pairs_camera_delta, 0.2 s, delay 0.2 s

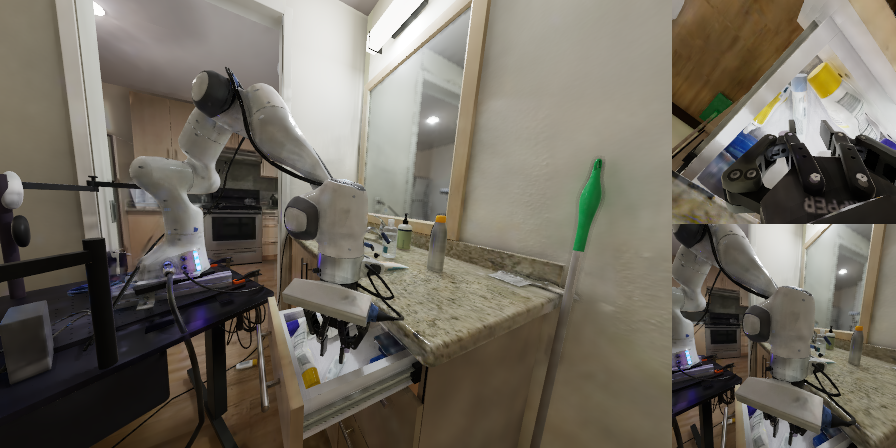R -6 264 388, -7 99 14, -93 -12 34, 36. Camera 232, 5 -99 -13

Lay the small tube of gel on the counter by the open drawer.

position x=+4 y=+21 z=-2 rotation rx=-0.7 ry=-0.3 rz=-1.6 grip=+1
